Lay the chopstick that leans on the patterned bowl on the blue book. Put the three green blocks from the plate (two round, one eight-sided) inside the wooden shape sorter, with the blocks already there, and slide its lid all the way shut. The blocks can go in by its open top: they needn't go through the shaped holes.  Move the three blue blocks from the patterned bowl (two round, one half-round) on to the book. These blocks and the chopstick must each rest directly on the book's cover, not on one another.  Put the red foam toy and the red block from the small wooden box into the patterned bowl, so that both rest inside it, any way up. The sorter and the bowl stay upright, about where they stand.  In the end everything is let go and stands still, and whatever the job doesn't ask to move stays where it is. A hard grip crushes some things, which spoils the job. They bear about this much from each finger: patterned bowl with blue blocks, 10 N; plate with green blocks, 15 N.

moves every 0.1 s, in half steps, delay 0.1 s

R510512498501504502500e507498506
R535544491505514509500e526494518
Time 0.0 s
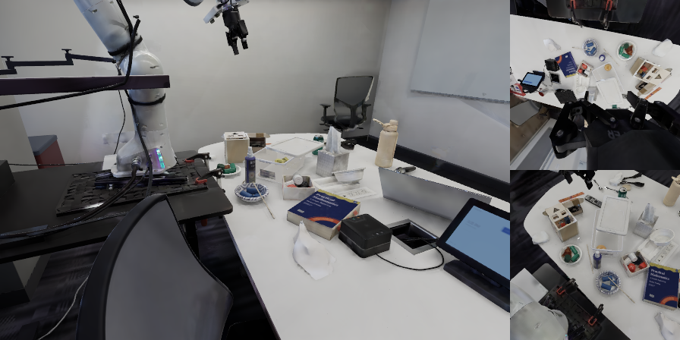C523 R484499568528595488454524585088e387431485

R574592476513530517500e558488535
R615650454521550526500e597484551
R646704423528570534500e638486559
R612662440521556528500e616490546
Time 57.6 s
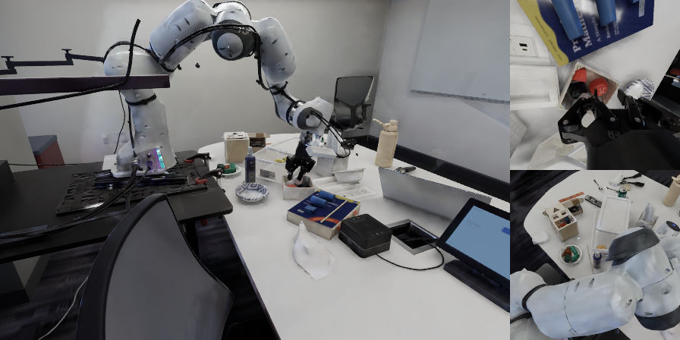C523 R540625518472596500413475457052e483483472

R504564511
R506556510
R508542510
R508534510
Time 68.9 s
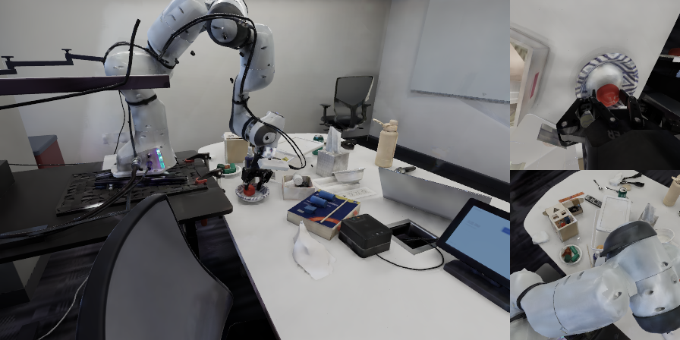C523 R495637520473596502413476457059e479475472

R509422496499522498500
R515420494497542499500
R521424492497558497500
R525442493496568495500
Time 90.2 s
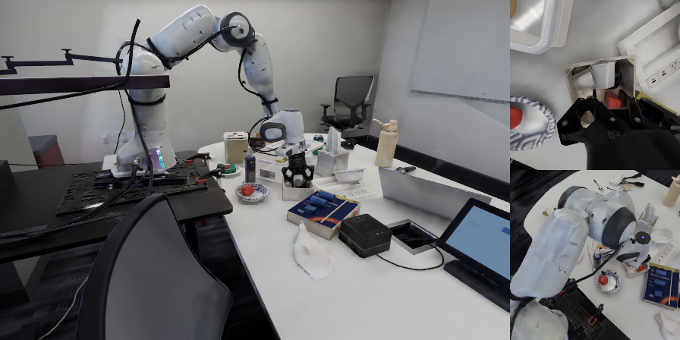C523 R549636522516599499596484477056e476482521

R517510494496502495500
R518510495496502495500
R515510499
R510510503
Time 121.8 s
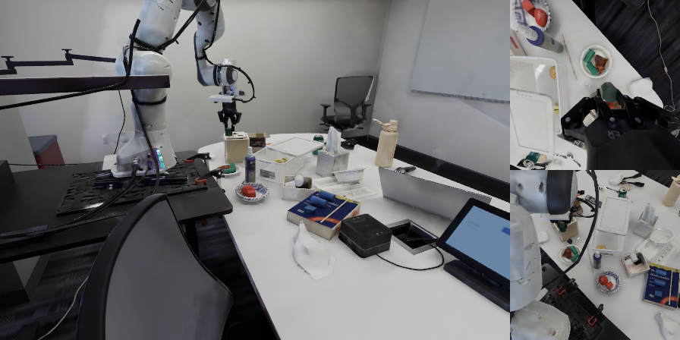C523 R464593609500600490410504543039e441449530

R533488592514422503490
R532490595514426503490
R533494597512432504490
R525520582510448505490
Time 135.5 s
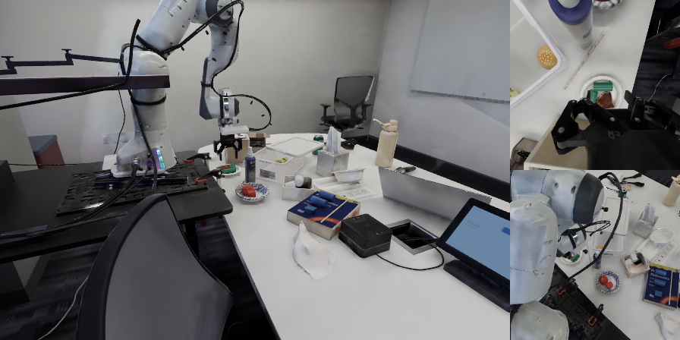C523 R465625576503600493409499459080e455461531

R503578507
R504568509
R504560511
R504546511
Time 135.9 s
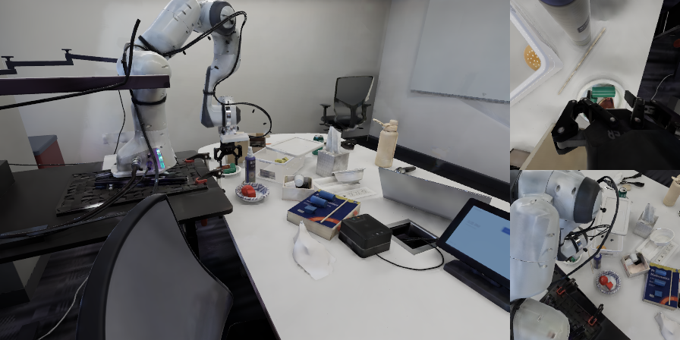C523 R464634575502600492409499459080e457468536

R504538511
R504526511
R504518509
R504514509
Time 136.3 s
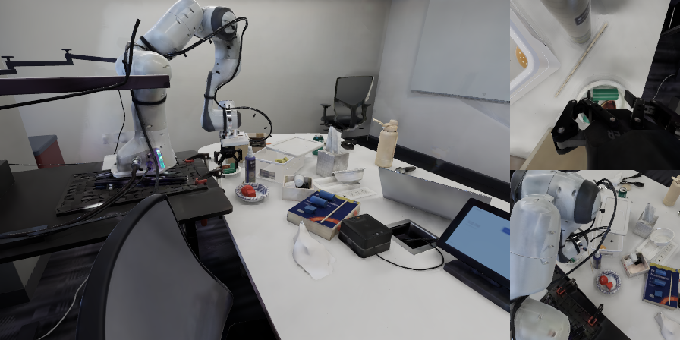C523 R465638576502600492409499459080e457472539

R503510507
R503510507
R500510506
R500510506
R500508504
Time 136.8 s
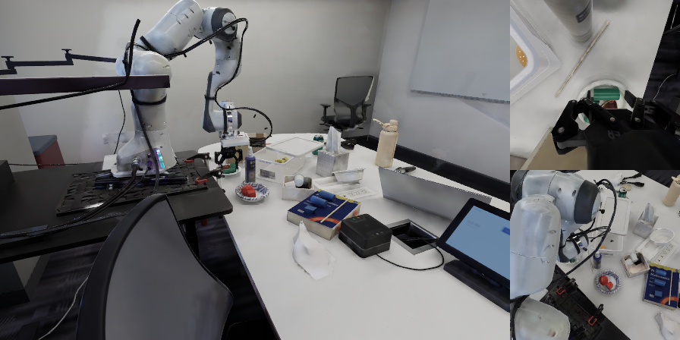C523 R465639576502600493409499459080e458473539

R501506502500500500460
R501502502500500500460
R500500500500500500460
R500498500500500500460
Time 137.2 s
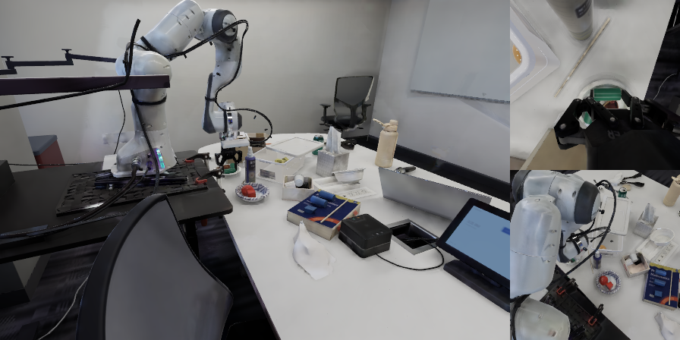C523 R465640577502600493409499459064e458474540

R499498498500500500460
R499498498500500500460
R499498498500500500460
hold
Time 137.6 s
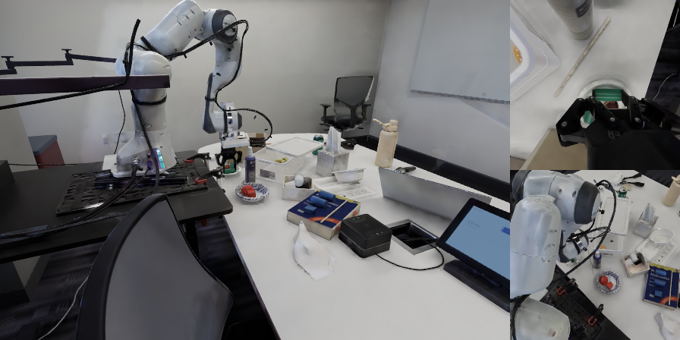C523 R465640577502600493409499459060e458473539

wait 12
R499482498
R499468498
R501444502
R500424506
R504402528500506500490
R511386545500510500490
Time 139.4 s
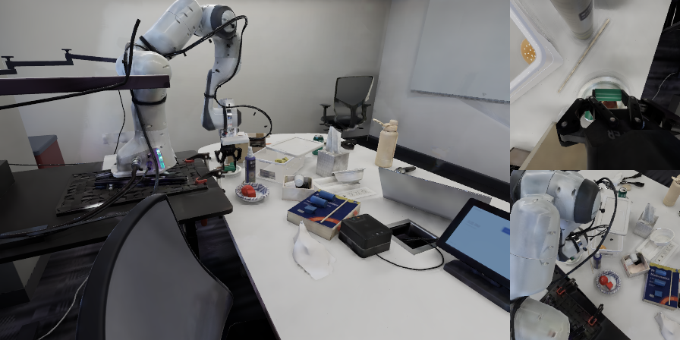C523 R465635579503600495409500459060e457469537

R515380573499514503490
R517380594500516504490
R518386609500518504490
R520392619501520504490
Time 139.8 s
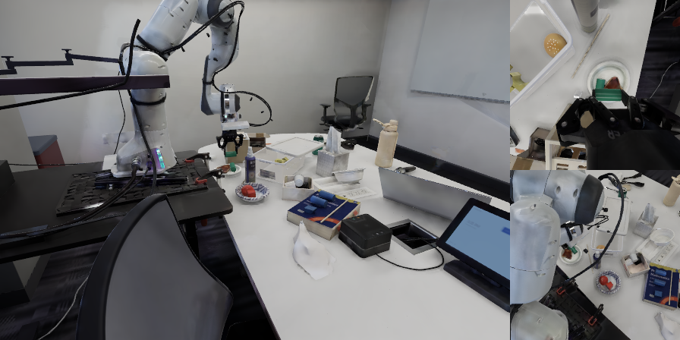C523 R467619591503600497406502467060e455460531

R521398623502520506490
R519402623503518507490
R519410612503516507490
R518416604501514508490
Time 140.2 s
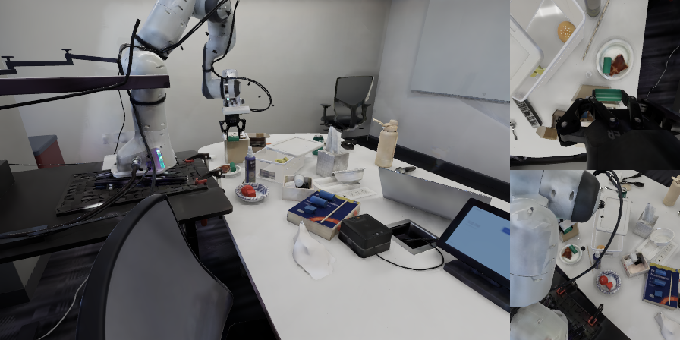C523 R469603610503600499403503477060e452456529

R514436587501512508490
R510452576498510507490
R504490554498508507490
R496520540497506510490
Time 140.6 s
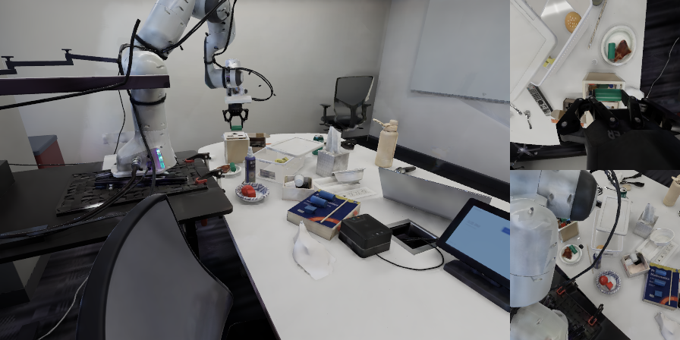C523 R473593622504600501402504483060e451456530

R493538526497504510490
R494542517497504510490
R499530513498504507490
R501516515498502505490
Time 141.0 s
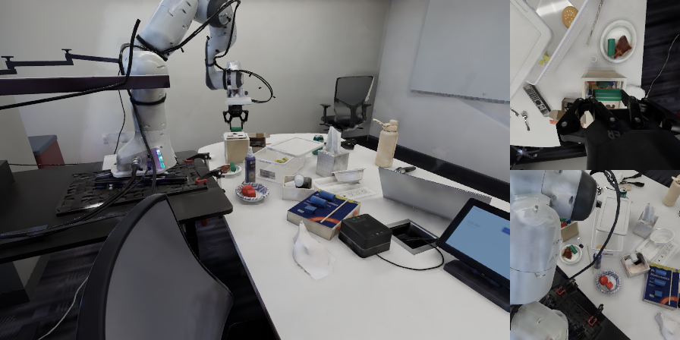C523 R472597624502600500401502484060e452459532

R502506516
R502502516
R501502515
R502502512
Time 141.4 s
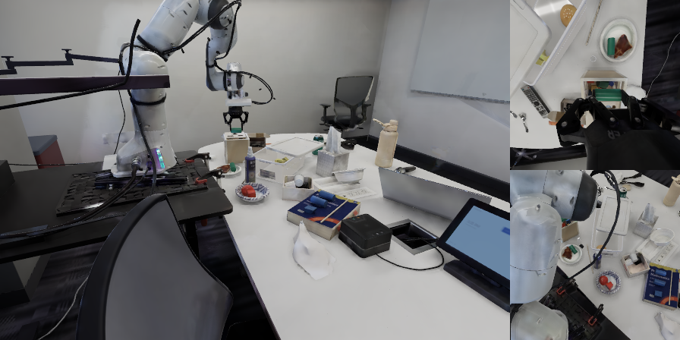C523 R472598625502600501401502484060e453461533

R501504508
R500504504
R497502503
hold
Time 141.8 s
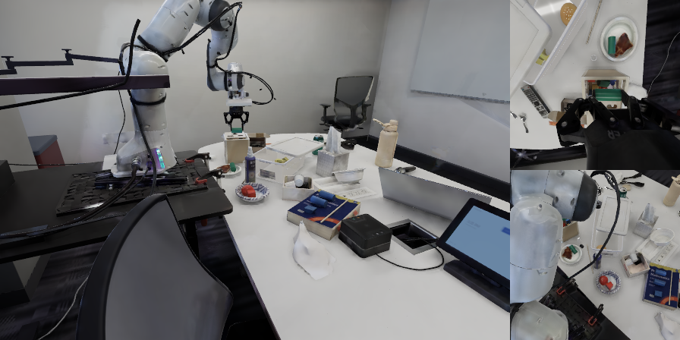C523 R472598626501600500401501485060e453462534

R496498500
R497496499
R499498498
hold
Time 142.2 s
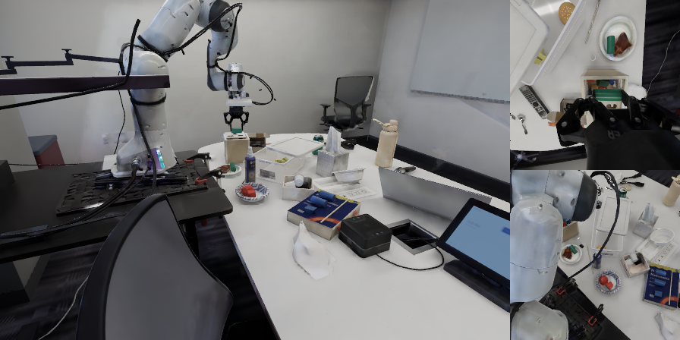C523 R472599626500600500401500485060e453462534

hold
hold
hold
hold
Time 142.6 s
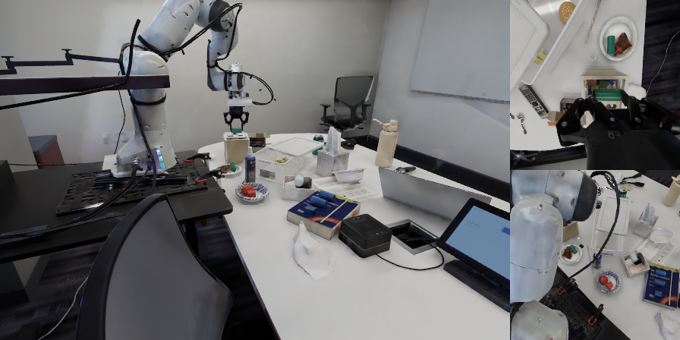C523 R472599626500600500401500485060e453462534

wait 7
R500514496
R500530496
R500554494
R500578494
R500588500
R503590507506496498490
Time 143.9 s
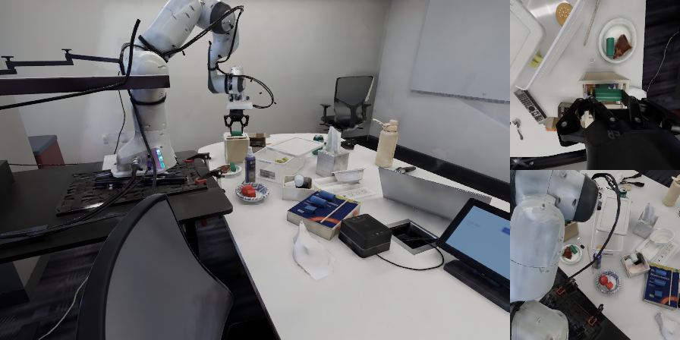C523 R472604624499600498401498485060e455465535

R504578516505496496490
R507566519505498496490
R507552519504498494490
R507542519504498494490
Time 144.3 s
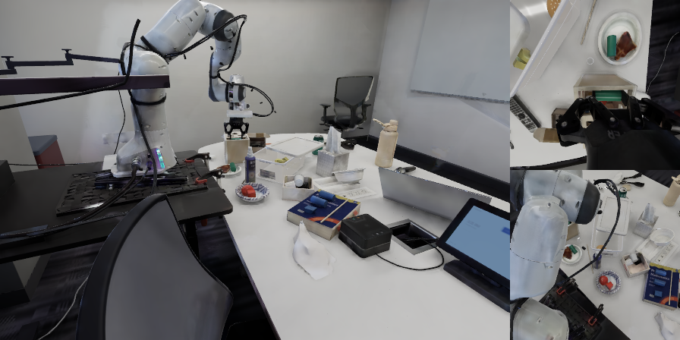C523 R471613623497600498401497485060e457470538

R508532516504498494490
R508524516503498492490
R508520514503498492490
R508516514503498492490
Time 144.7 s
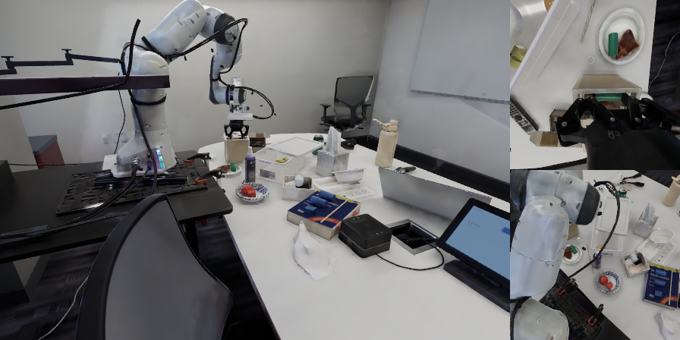C523 R471616624497600498401497484060e457472539

R506516515504500494490
R508516514504500494490
R504514511504500494490
R501512508
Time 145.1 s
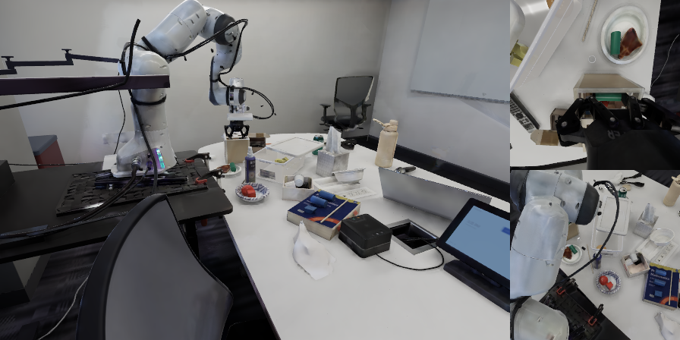C523 R472617625499600499401499483060e457473540

R500506504502502499514
R501500502500502500508
R503496501500500500508
R502496499
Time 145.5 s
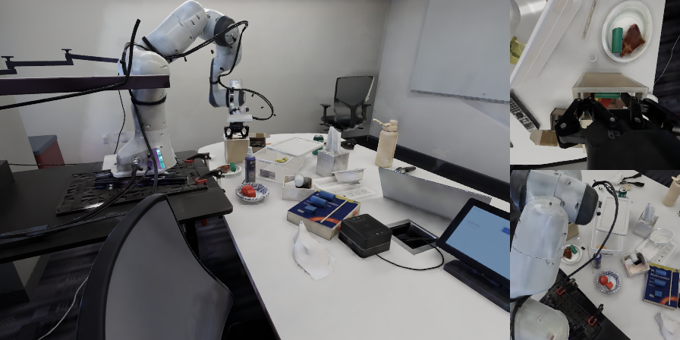C523 R472618626500600500401500484066e457474541

hold
R499498496
R499498496
R499498496
R499498496
R499498496
R499498496
R499498496
R499498496
R499498496
R499498496
R499498496
R499498496
R499498496
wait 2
R499482498
R499464498
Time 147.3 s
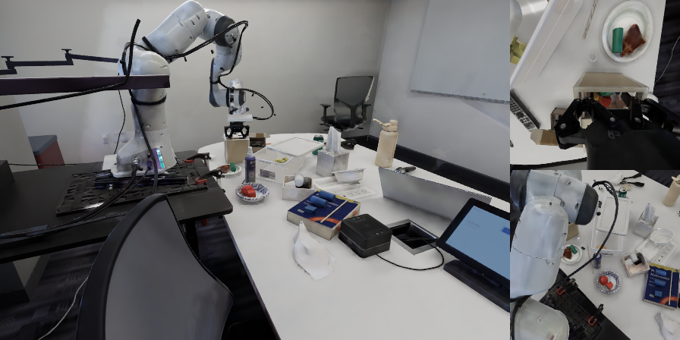C523 R472618626500600500401500483067e457474540

R500428496
R500398489
R495390470500520500500
R490394450501540502500
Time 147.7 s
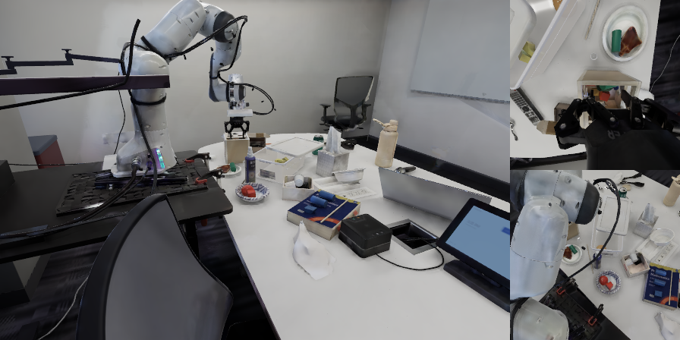C523 R473609627501600501401501483067e456469537

R482426430503560503511
R477456417503574503511
R475484418505580502508
R479502422509582501500
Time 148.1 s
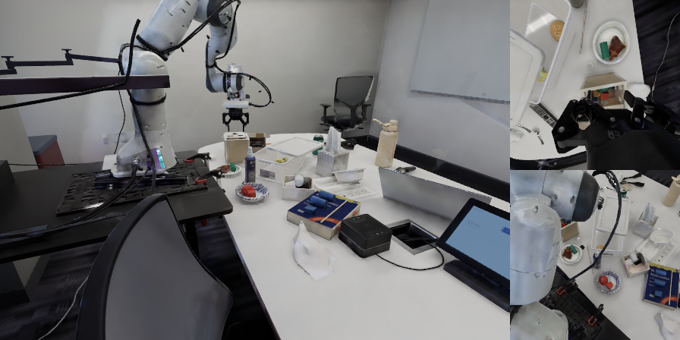C523 R471599618501600500400501509078e452458531

R483510432509584501500
R485512439510584498500
R486512446509584496500
R485510450509584496500
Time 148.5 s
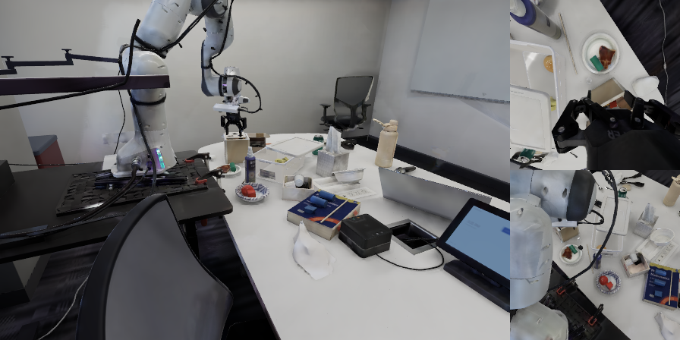C523 R469602607501600502411500546078e449453529

R485510450509584496500
R488510451509584495500
R490518452509584495500
R491526454509584495500
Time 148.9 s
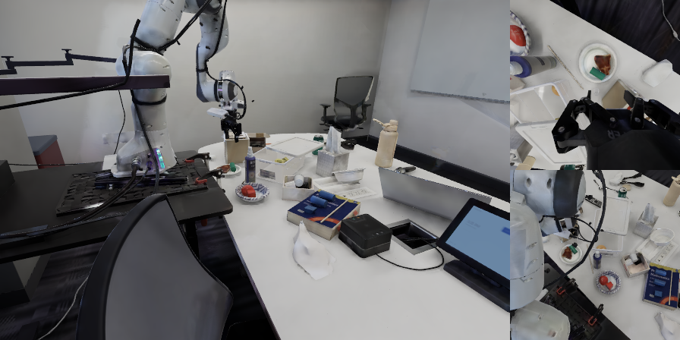C523 R467606598504600503436501577078e444451530

R495542464509582495500
R497558471507580495500
R502568489507558495500
R508576503506536498500
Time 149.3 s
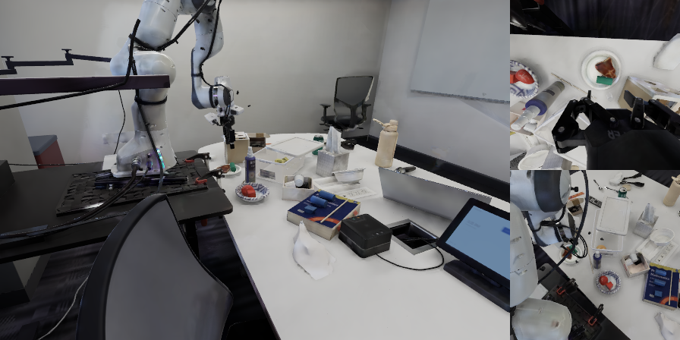C523 R466612590507600502469501595078e438452535

R513566512506520498500
R520554518506514498500
R522536524505510496500
R520522524505508496500
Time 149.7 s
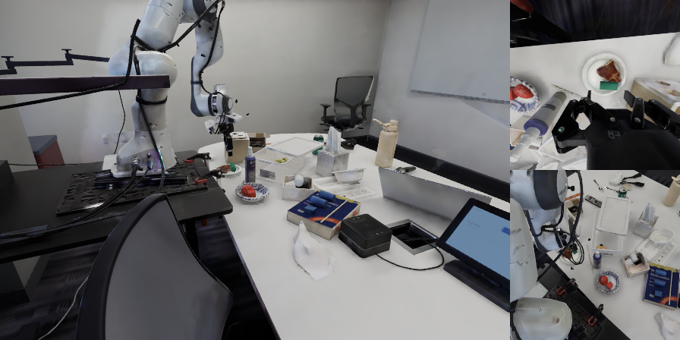C523 R465621588507600501477501597078e438458541

R516512526505508496500
R514508525505508496500
R515508522505508496500
R514508520505508496500
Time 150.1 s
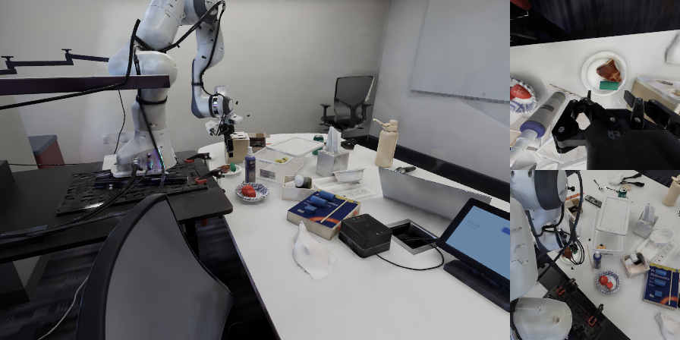C523 R465622589507600501478501597078e439459542

R511508517506506498500
R507508512
R504506505
R503502501
